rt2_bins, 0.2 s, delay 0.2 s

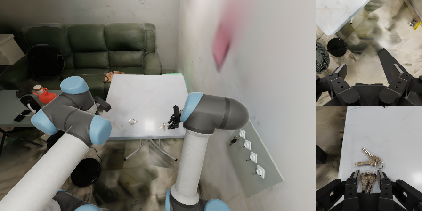R 611 -134 39, 1 61 -80, 100 -3 0, 34. L 335 254 373, 1 1 -100, -64 -77 -1, 85. Camera -65 -12 975, 68 -3 -73, -4 -100 1

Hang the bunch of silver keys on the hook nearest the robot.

0 128 129 127 130 129 128 152 128 128 128 128 128 128 0
